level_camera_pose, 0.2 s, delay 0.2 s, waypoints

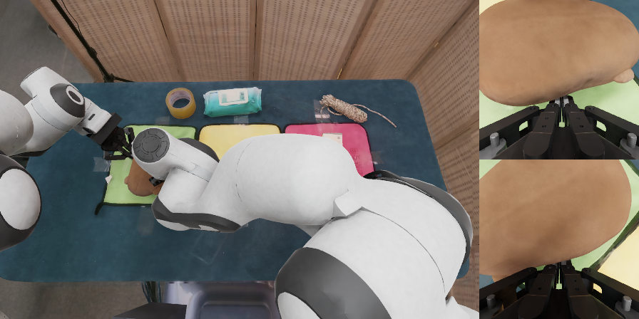R -215 767 267, -14 98 17, 74 -1 67, 1. L -344 779 327, 48 83 -30, -48 -4 -88, 1. Camera 829, -1 93 37, 100 1 0
R446692317486598517574499567001 L414695332548583470452496412001

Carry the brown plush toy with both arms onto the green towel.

R444692316484597519574499567000 L416694336551581470450500413000
